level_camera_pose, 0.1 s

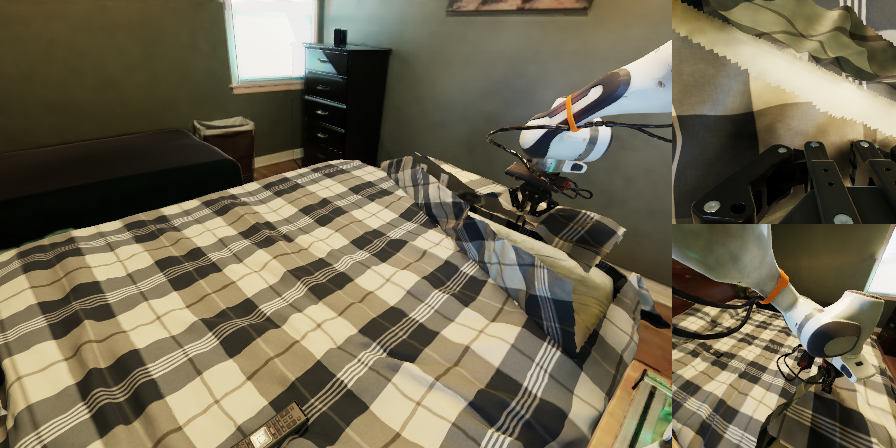R 576 462 835, -3 100 2, -63 -3 78, 12. Camera 713, 2 52 86, 100 -5 0
R644616459497600502437497578012

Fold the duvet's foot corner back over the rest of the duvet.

R631617452499600500437500578000
